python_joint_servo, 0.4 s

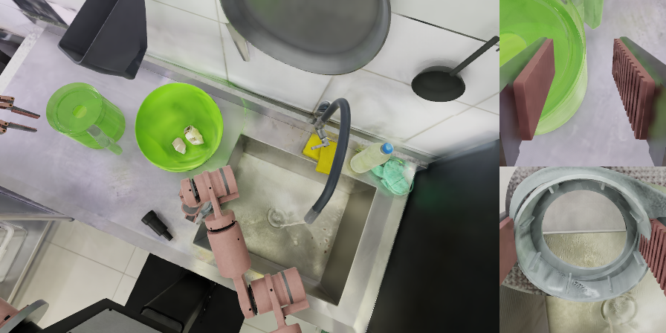R joints -15 117 90 -38 6 105 -45, 365 34 314, -2 11 -99, 100 -6 -2, 59. L joints -118 -36 55 -98 -99 125 34, 382 510 478, 20 -57 -79, -94 -33 1, 31. Camera 357 -134 1175, 19 8 -98, 38 -92 0
right.servo_j([-0.266, 2.042, 1.563, -0.658, 0.108, 1.833, -0.786])
right.gripper.move(0.059)
left.servo_j([-2.065, -0.636, 0.951, -1.708, -1.724, 2.190, 0.589])
left.gripper.move(0.031)

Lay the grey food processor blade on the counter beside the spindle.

right.servo_j([-0.276, 2.129, 1.597, -0.495, 0.061, 1.592, -0.698])
right.gripper.move(0.018)
left.gripper.move(0.033)
